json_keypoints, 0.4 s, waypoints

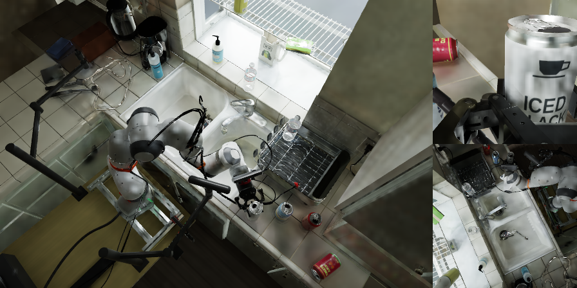R 286 -541 113, -45 -87 -17, -89 46 -2, 58. Camera -45 -611 1376, 33 31 -89, 68 -73 0
{"arm": {"points": [340.2, -436.5, 133.5, 320.3, -559.6, 114.0, 250.9, -523.3, 112.7]}}

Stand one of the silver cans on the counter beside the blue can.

{"arm": {"points": [340.7, -437.8, 113.5, 320.6, -560.4, 91.8, 251.6, -524.5, 92.2]}}
